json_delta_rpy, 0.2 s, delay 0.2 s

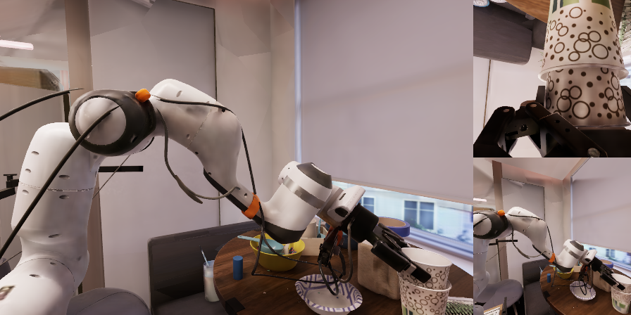R 683 -278 131, 45 -71 -54, 85 53 0, 75. Camera 132 -539 392, 45 89 -6, 89 -45 -1

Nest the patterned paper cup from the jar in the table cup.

{}
